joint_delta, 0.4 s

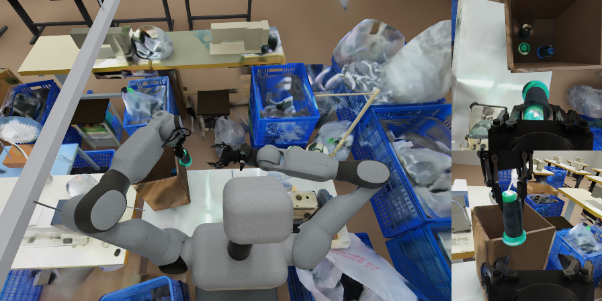R joints 58 41 -83 122 97 -18 -1, 439 111 466, 34 82 -46, 94 -30 15, 84. L joints 68 67 -45 -104 106 -25 -63, 425 228 501, 17 -1 -99, 97 16 16, 42. Camera -141 22 1421, 53 1 -85, -2 -100 -3

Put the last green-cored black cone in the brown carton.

R520428482471455484408502 L478483566495457461539458
